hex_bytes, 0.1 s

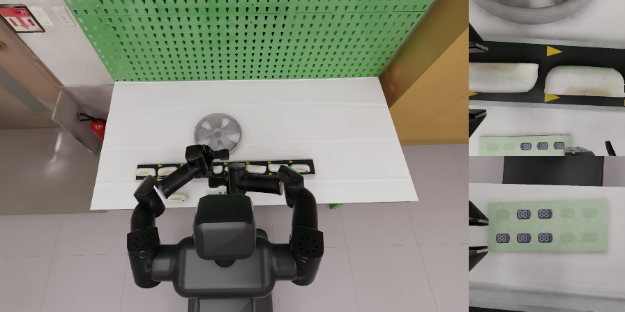R 6 1374 403, 0 100 0, -8 0 100, 20. L -125 1329 512, 13 99 0, 8 -1 -100, 63. Camera 1427, 1 92 40, 100 -1 0

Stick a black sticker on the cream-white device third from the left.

81E804809800800800CFB72B7F27DD8027D57E4613
